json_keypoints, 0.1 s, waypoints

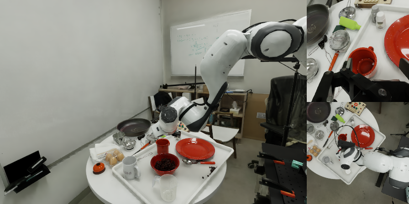R 687 -39 169, 34 -67 -66, -94 -21 -28, 88. Camera 316 720 617, 50 -82 -27, -86 -51 -5
{"arm": {"points": [645.4, 40.4, 248.9, 737.0, -28.3, 184.2, 636.0, -50.6, 154.4]}}

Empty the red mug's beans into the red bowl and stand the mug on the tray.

{"arm": {"points": [637.7, 37.8, 244.7, 728.3, -30.0, 177.7, 626.9, -51.7, 149.0]}}
